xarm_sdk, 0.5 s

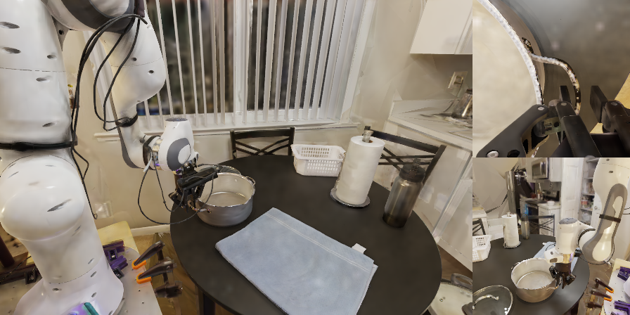R 340 190 86, 5 1 -100, -99 -9 -5, 28. Camera 91 -482 628, 51 75 -43, 83 -56 1
arm.set_servo_cartesian([340.0, 190.4, 86.4, -176.9, 0.1, -84.7])
arm.set_gripper_position(266)

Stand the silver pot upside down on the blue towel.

arm.set_servo_cartesian([339.8, 189.8, 86.9, -176.8, 0.1, -84.6])
arm.set_gripper_position(0)
